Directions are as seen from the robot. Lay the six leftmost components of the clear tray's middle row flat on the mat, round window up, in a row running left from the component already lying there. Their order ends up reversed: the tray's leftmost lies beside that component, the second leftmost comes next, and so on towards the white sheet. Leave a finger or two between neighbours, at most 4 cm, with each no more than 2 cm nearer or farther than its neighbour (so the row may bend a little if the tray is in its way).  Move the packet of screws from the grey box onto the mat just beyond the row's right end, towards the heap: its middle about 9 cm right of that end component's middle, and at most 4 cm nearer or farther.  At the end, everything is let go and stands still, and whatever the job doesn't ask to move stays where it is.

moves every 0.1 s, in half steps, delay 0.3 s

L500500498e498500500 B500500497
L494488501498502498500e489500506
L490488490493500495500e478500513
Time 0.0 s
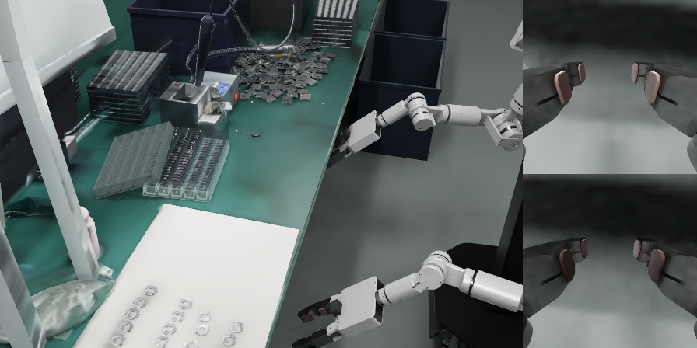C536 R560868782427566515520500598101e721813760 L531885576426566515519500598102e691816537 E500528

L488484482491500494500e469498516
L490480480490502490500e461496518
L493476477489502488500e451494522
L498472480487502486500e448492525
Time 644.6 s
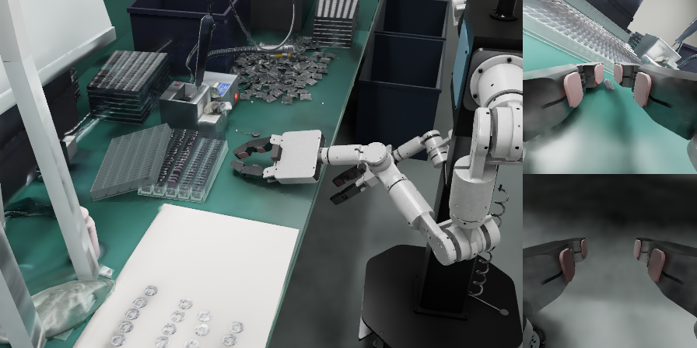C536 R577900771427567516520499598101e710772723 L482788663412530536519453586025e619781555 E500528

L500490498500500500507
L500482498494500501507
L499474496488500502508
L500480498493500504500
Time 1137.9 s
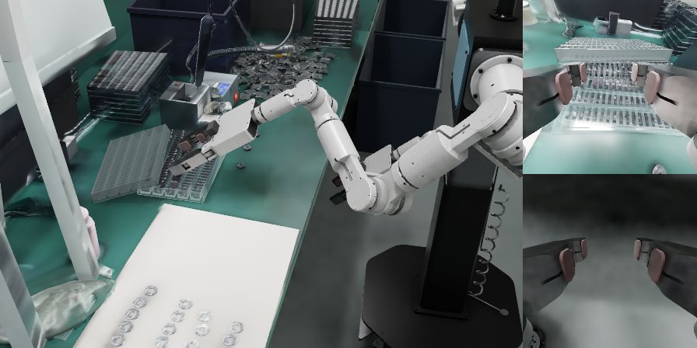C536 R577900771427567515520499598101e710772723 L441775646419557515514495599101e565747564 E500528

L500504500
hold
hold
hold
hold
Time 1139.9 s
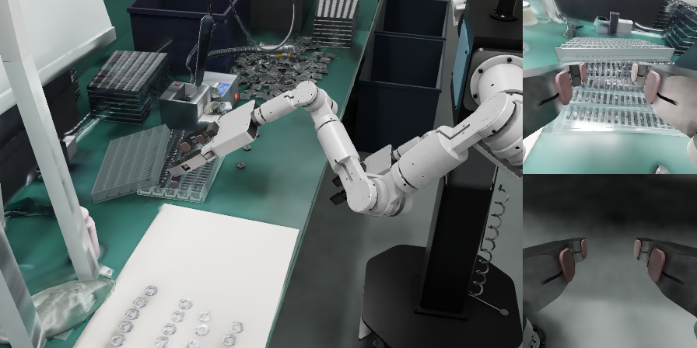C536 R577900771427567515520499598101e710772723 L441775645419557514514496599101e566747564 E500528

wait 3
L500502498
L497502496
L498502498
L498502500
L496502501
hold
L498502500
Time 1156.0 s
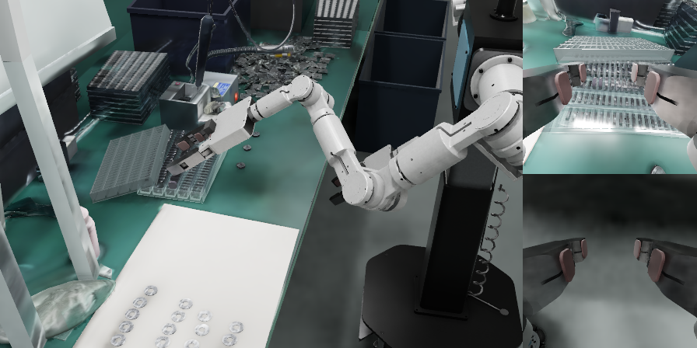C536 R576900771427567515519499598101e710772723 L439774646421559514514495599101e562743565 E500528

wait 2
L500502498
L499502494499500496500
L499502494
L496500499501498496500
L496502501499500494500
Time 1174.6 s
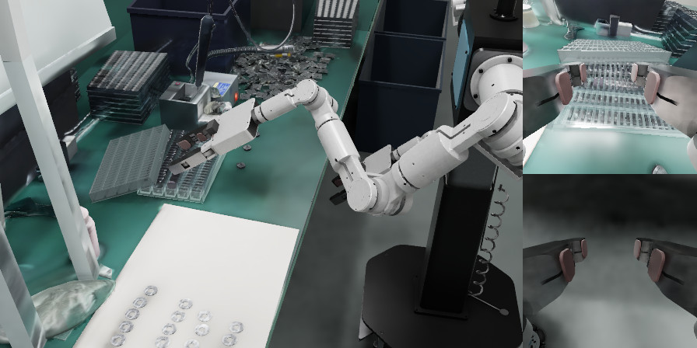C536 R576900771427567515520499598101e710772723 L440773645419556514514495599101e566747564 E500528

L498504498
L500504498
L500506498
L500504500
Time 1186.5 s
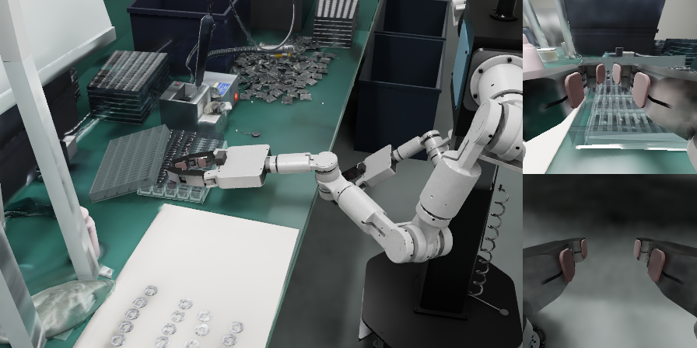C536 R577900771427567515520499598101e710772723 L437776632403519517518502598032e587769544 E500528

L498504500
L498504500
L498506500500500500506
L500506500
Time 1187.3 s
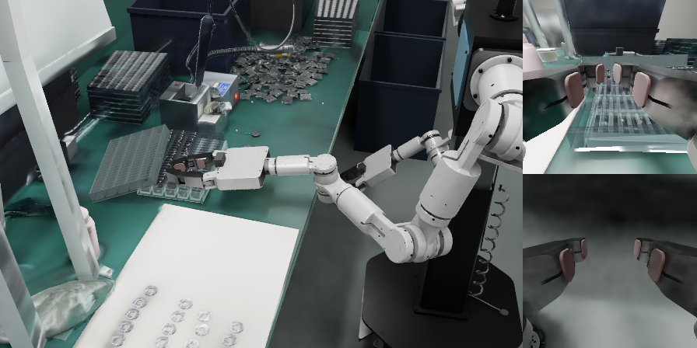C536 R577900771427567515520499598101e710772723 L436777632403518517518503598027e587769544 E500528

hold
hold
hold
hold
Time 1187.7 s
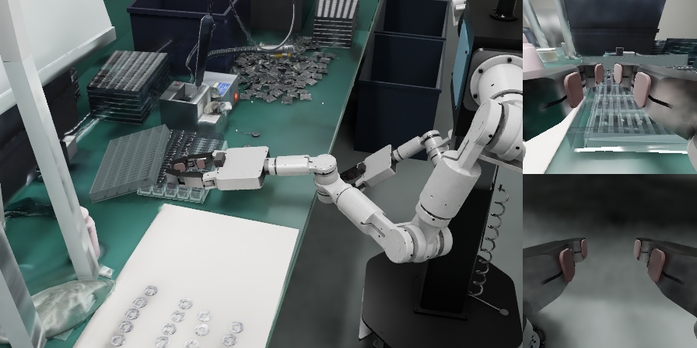C536 R577900771427567515520499598101e710772723 L436777632403518517518502598031e587769544 E500528

hold
hold
hold
hold
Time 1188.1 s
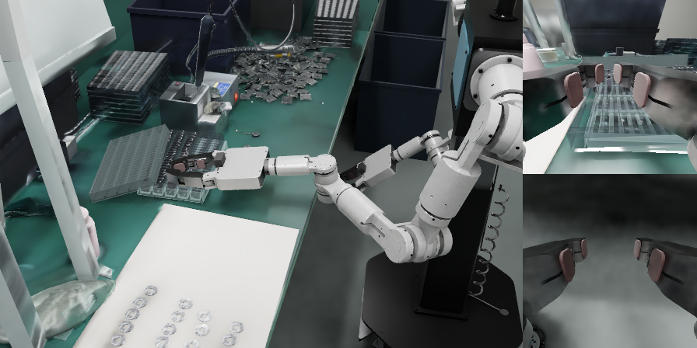C536 R577900771427567515520499598101e710772723 L436777632403518517518503598028e587769544 E500528

hold
hold
hold
hold
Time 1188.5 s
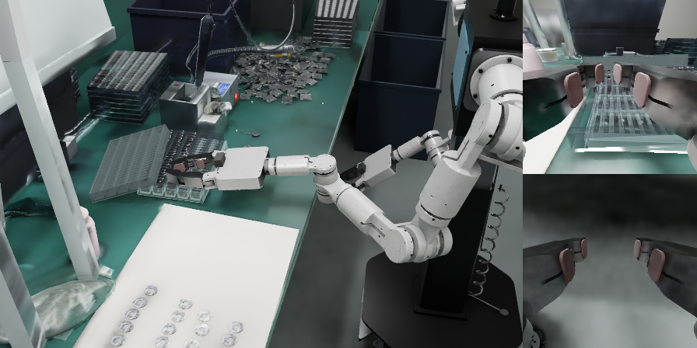C536 R577900771427567515520499598101e710772723 L436777632403518517518503598030e587769544 E500528

hold
hold
hold
hold
hold
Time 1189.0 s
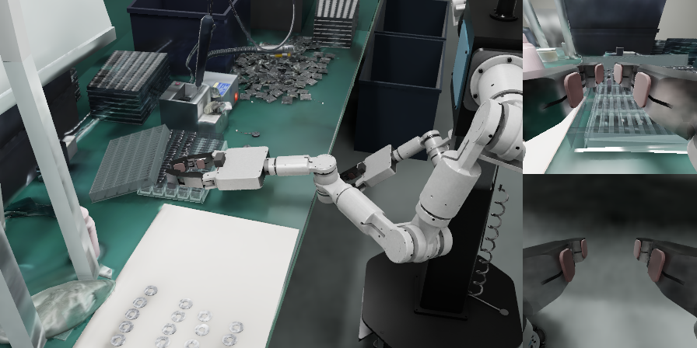C536 R577900771427567515520499598101e710772723 L436777632403518517518502598029e587769544 E500528

hold
hold
hold
hold
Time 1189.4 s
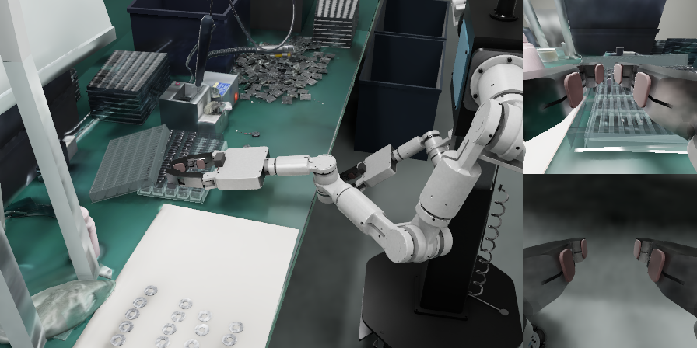C536 R577900771427567515520499598101e710772723 L436777632403518517518502598031e587769544 E500528

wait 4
L500500502
L501500504
hold
L500498500
L498498500500500500492
L498500500500500500492
hold
L498498500
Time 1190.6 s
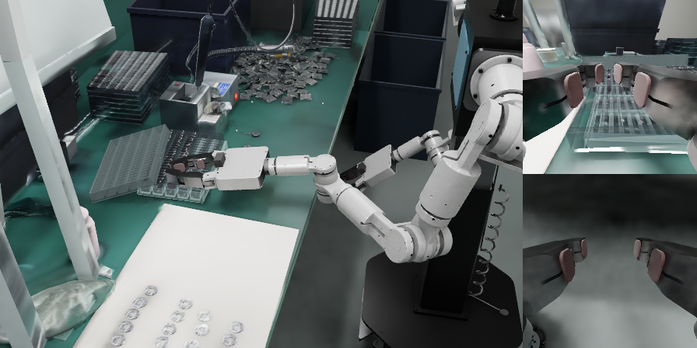C536 R577900771427567515520499598101e710772723 L436777632403518517518503598021e587769544 E500528

hold
L498500500
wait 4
L500498500
L500496500
L500494500
L500494500
L498496500
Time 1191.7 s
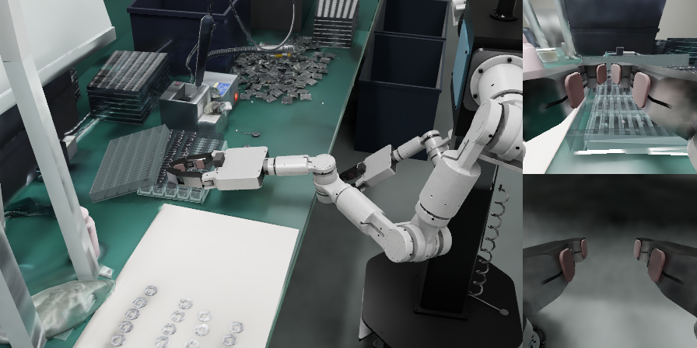C536 R577900771427567515520499598101e710772723 L436777632403518517518503598020e587769544 E500528

L498496500
L500494500
L500494500
L500494500
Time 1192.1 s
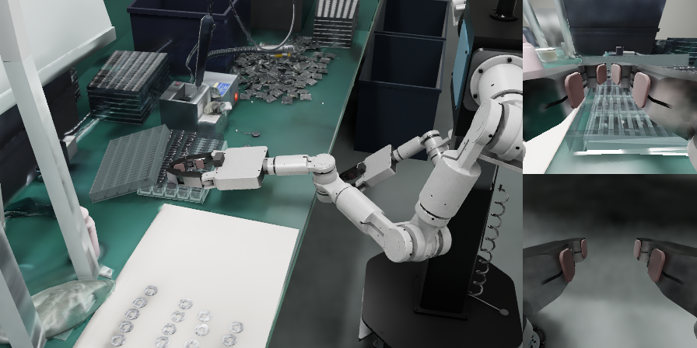C536 R577900771427567515520499598101e710772723 L436777632403518517518503598020e587769544 E500528

L500492500
L500494500
L500494500
L500496500
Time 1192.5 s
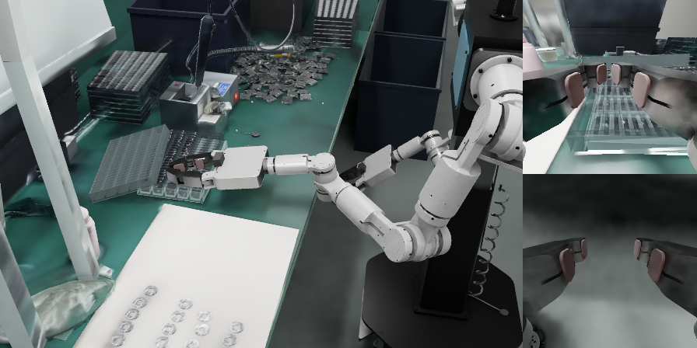C536 R577900771427567515520499598101e710772723 L436777632403519517518503598020e587769544 E500528

hold
hold
hold
L502494500
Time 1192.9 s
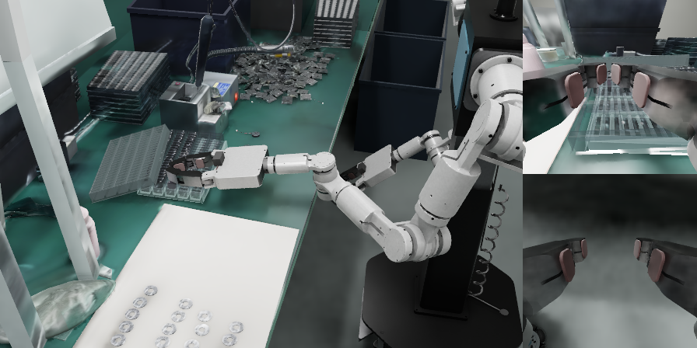C536 R577900771427567515520499598101e710772723 L436776632403519517518503598020e587769544 E500528

L502490500
L500490500
L500492500
L500490500
L500488500
L500486500
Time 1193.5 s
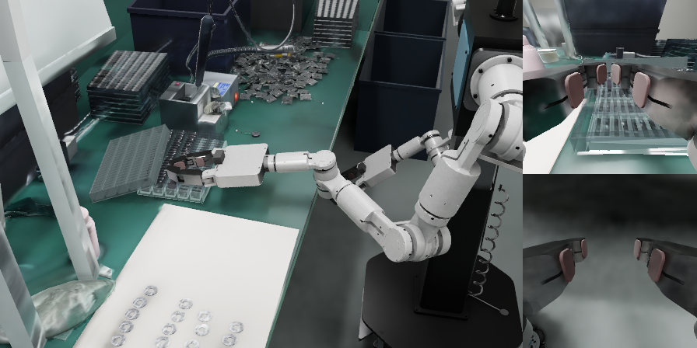C536 R577900771427567515520499598101e710772723 L436775632403519517518503598020e586768544 E500528

L500486500
L500484502
L500482502
L500480500
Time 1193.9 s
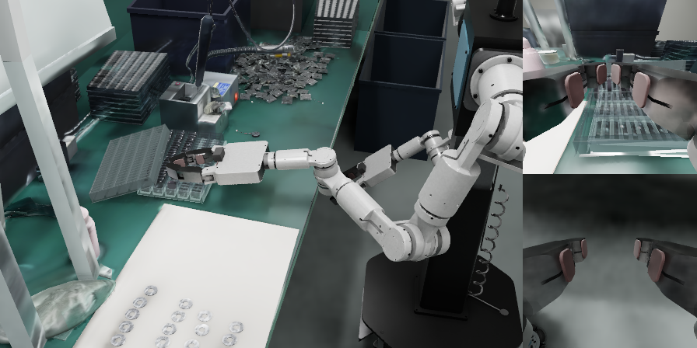C536 R577900771427567515520499598101e710772723 L436772632403519517518503598020e586768545 E500528

L500478500
L500476500
L500476500
L500486500
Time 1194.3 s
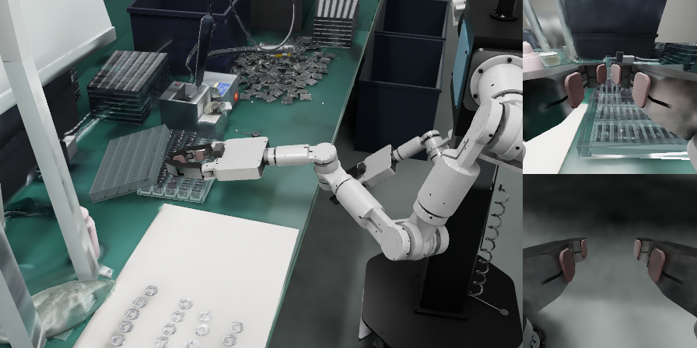C536 R577900771427567515520499598101e710772723 L436768631403519517518503598020e585768545 E500528

L498494500
hold
Le507504505
Le507504505
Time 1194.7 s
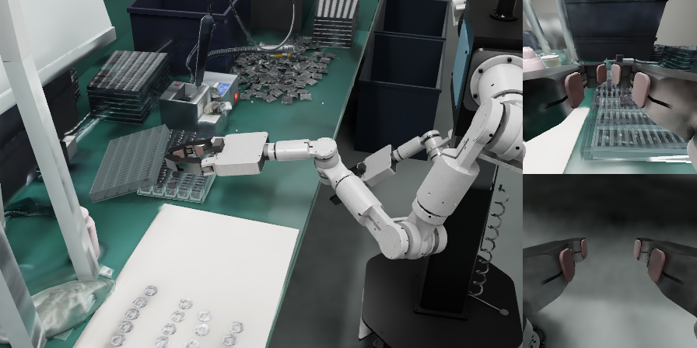C536 R577900771427567515520499598101e710772723 L436765632403519517518503598020e584767545 E500528

hold
hold
hold
L510500508
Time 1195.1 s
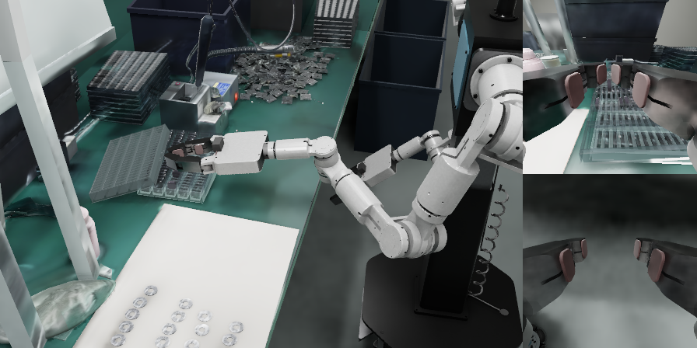C536 R577900771427567515520499598101e710772723 L436764632403519517518503598020e585767546 E500528

L518500517
L520500520502502498500
L520500520
L520498518
L522500520500502498500
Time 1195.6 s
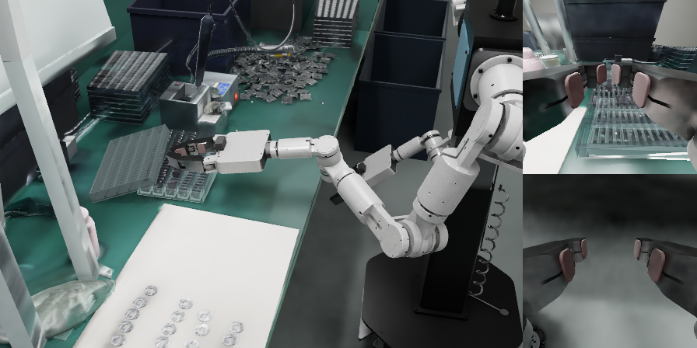C536 R577900771427567515520499598101e710772723 L438764634403519517518502598020e585768548 E500528

L520500520502504498500
L520498518
L520500518e522510520
L520502520502502498500e523510522
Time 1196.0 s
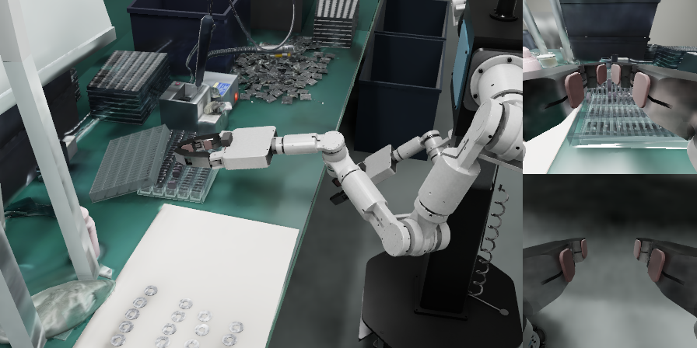C536 R577900771427567515520499598101e710772723 L443764638404520519519501598020e587769550 E500528

L522502518
L520498518500502498500
L520500518
L520498518502502498500
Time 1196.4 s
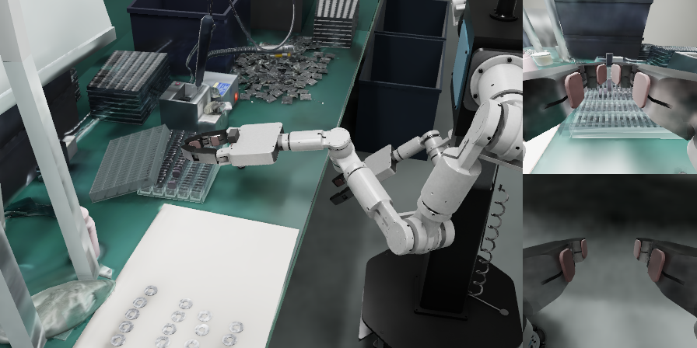C536 R577900771427567515520499598101e710772723 L447765643404521520521500598020e590770553 E500528

L520500520
L520498520
L520500520502502498500
L520500518
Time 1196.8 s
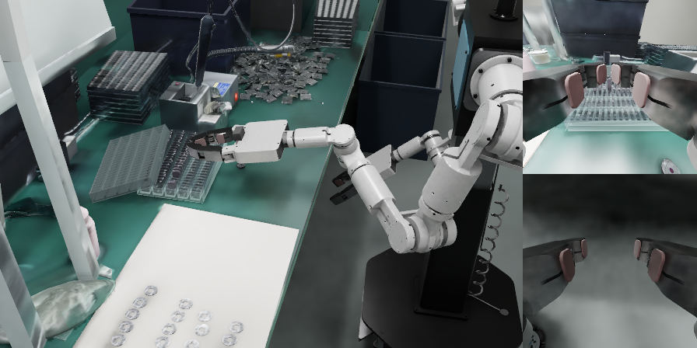C536 R577900771427567515520499598101e710772723 L452764647405523522522500598020e592771555 E500528

L520498518500502498500
L520500520
L520498518502502500500e519506515
L520500518e521506514
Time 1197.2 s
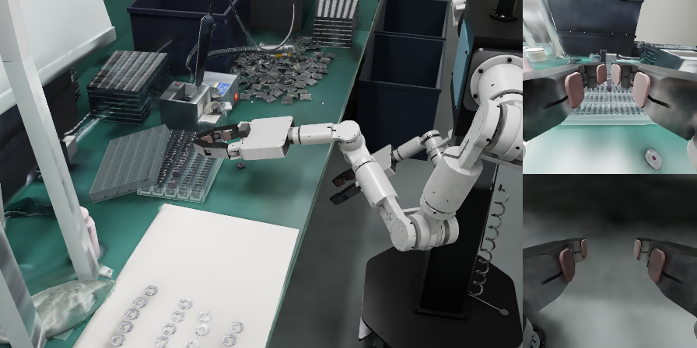C536 R577900771427567515520499598101e710772723 L456765651406524523523499597020e594771558 E500528

L520502518502502498500
L520500518
L520500518502502498500
L522502520
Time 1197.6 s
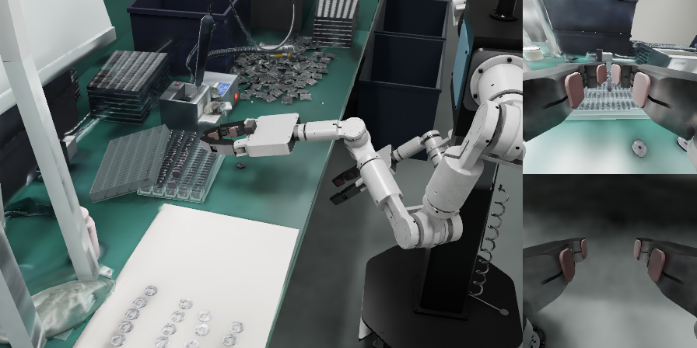C536 R577900771427567515520499598101e710772723 L460764655406524524525498597020e596772561 E500528

L520500518500502498500
L520502520
L520498520502502498500
L522500520
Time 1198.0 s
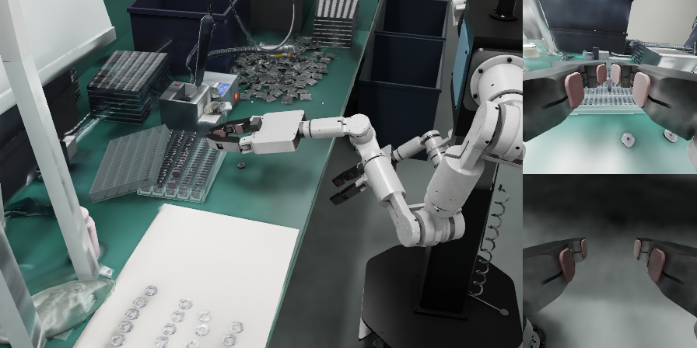C536 R577900771427567515520499598101e710772723 L465765659407526526526497597020e598772563 E500528

L520500518
L520502520502502498500
L520502518
L520504516500504498500
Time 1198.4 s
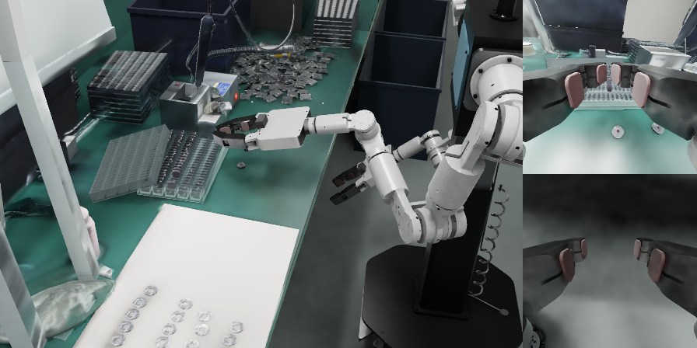C536 R577900771427567515520499598101e710772723 L469764663407526527527496596020e600773565 E500528

L520506520
L520506518502502498500
L520506516
L517510515
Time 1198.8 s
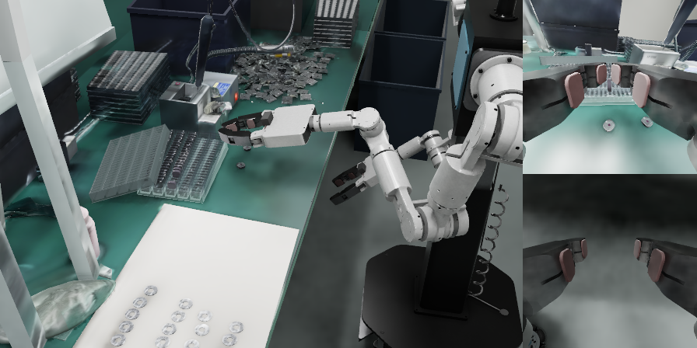C536 R577900771427567515520499598101e710772723 L474765667408528529529496596020e601773567 E500528

L515516515502502498500
L515520513
L515518513e522506510
L515518513e525504511
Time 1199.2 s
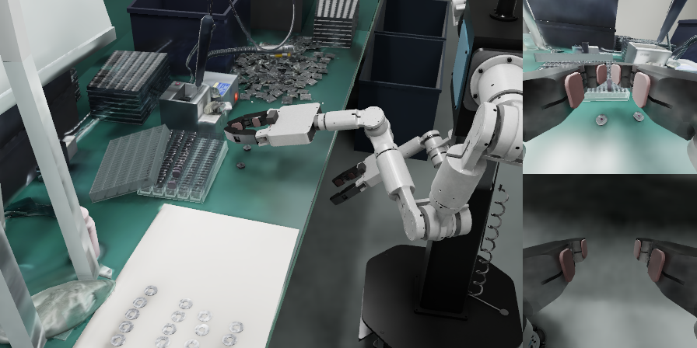C536 R577900771427567515520499598101e710772723 L477767670409528530530494595020e604773569 E500528

L512522510
L510524510
L510524508
L507520507500502498500
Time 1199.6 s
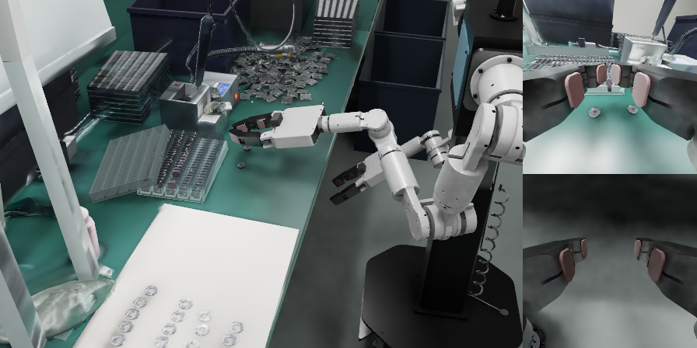C536 R577900771427567515520499598101e710772723 L481772674409529531530494595020e607774570 E500528

L507518507
L507514507e517504505
L505516505502500498500e519504504
L505516503504500497500
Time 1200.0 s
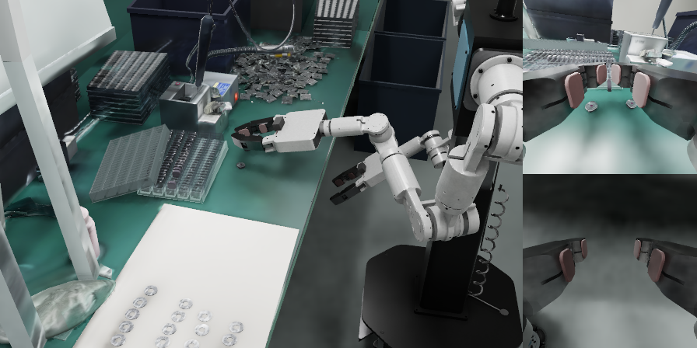C536 R577900771427567515520499598101e710772723 L482775675410529531531493595020e609775570 E500528

L504514501504500497500
L502514502
L502510502502500500500
L502508500504500499500
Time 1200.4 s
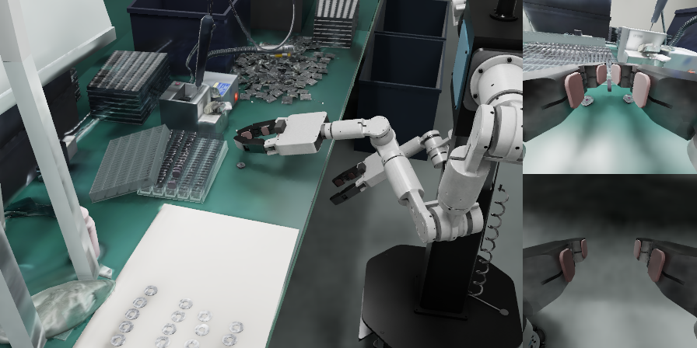C536 R577900771427567515520499598101e710772723 L484779677410530533531491595020e611776569 E500528

L502508500
L502508502502500498500
L502508502
L500504500
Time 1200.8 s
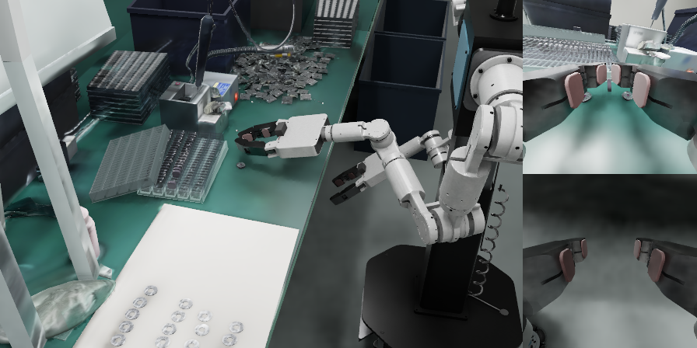C536 R577900771427567515520499598101e710772723 L484781677411530533531489594020e612776569 E500528

L500506500502502500500
L500506502
L502506500e513502505
Le514500507
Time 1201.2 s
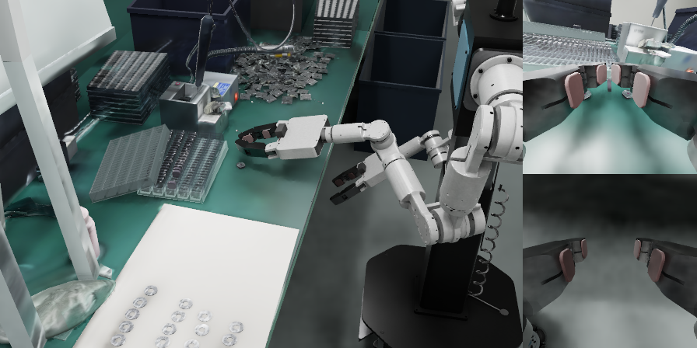C536 R577900771427567515520499598101e710772723 L485782678411530534532488594020e613776568 E500528

L500504498504500497500
L500504498
L500506498504500497500
L500506498
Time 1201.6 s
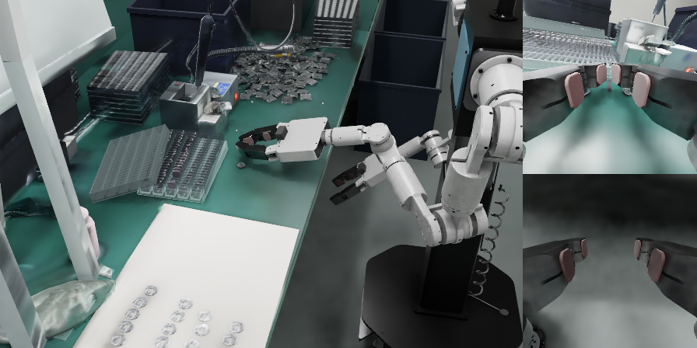C536 R577900771427567515520499598101e710772723 L485784677411531535532487594020e614777568 E500528

L500504498504500497500
L500504498505500497500
L498504498
L500504498502498498500
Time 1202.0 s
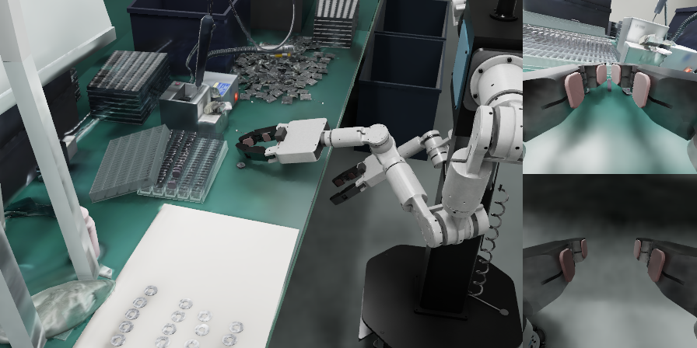C536 R577900771427567515520499598101e710772723 L485785677412532535532484593020e614777567 E500528

hold
hold
hold
hold
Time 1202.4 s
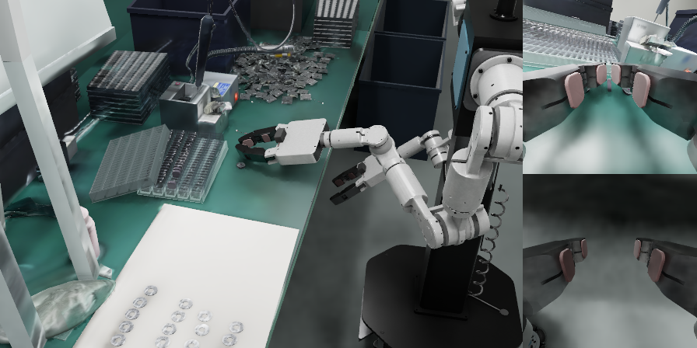C536 R577900771427567515520499598101e710772723 L485785677412532536531481593020e615777567 E500528

L498502498506500499500
L497504496511502496500
L499506496509502494500
L497504495509500496500
L497504496509500496500
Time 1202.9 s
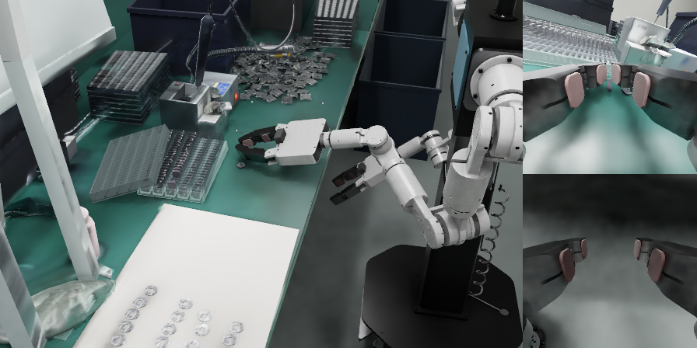C536 R577900771427567515520499598101e710772723 L485786677413532538531477592020e615778566 E500528

L499506494509500496500
L499502496511500496500
L499504494511500494500
L499504496513500493500e492502481
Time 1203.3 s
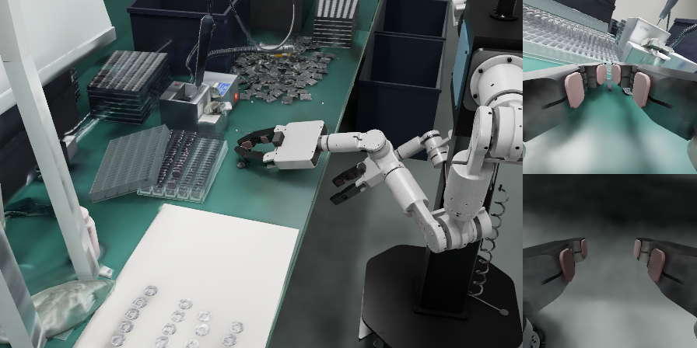C536 R577900771427567515520499598101e710772723 L484787676414532541531468590020e616779563 E500528

L499504496513500495500e492502479
L499504494509500496500
L499504494511500494500
L497502496509500496500
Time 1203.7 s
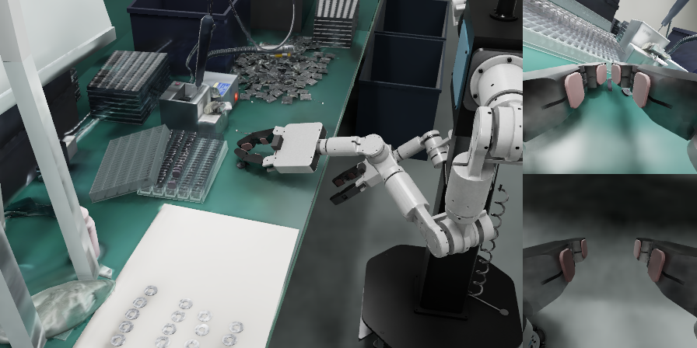C536 R577900771427567515520499598101e710772723 L484788675416532543529459586020e616779560 E500528

hold
hold
hold
hold
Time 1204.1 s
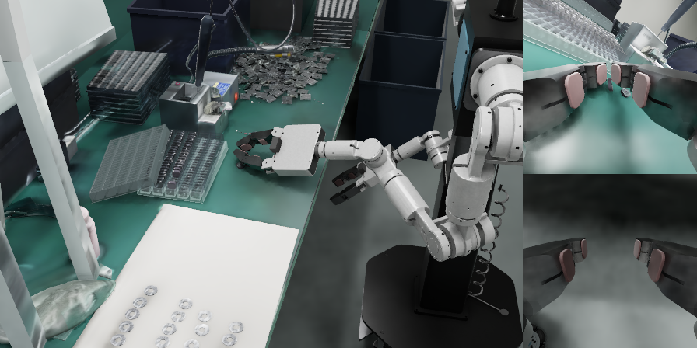C536 R577900771427567515520499598101e710772723 L484788675416531545528453584020e616780558 E500528

L502498500500500500508
L502498500500500500508
L500496500500500500508
L500496500500500500509
L500490500
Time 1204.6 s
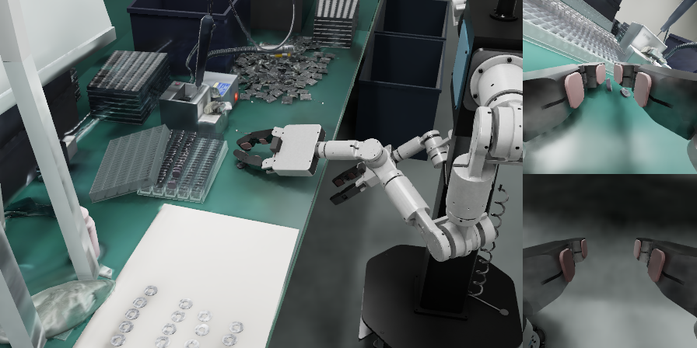C536 R577900771427567515520499598101e710772723 L484787675416531546528453584024e617780558 E500528

L500486500
L500480500494500501507
L500474498488500502509e475494507
L500478500495500503500e482496502
